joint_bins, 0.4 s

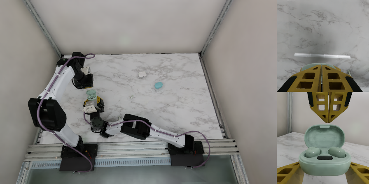R joints 77 160 106 72 66 -27, 290 241 99, 98 16 13, 14 -98 17, 57. L joints -5 98 88 -71 6 -15, 340 252 161, 14 -13 -98, 14 -98 15, 1. Camera -147 -17 938, 50 -2 -87, -3 -100 1

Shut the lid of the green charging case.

128 128 128 128 128 128 44 126 115 114 128 127 125 5
